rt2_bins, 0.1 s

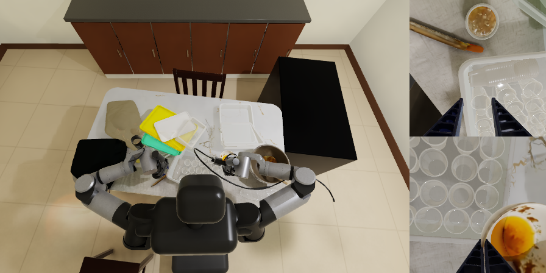R 320 -179 132, 26 25 -93, 95 -27 19, 4. L 283 186 144, 8 -10 -99, 89 -45 12, 34. Camera 5 -23 1271, 41 -3 -91, -2 -100 2

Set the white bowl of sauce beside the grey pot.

0 132 115 128 128 128 126 255 121 137 123 125 133 162 164
